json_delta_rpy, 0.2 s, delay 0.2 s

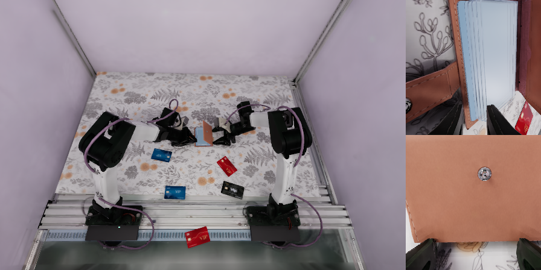R 356 -89 15, -3 81 -59, 100 2 -2, 64. L 328 14 19, 12 -73 -67, -6 -68 73, 21. Camera -110 4 850, 49 -4 -87, 0 -100 4

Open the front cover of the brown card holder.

{"right": {"grip": 0.70}, "left": {"position": {"x": 0.1, "y": -0.7, "z": 0.0}}}
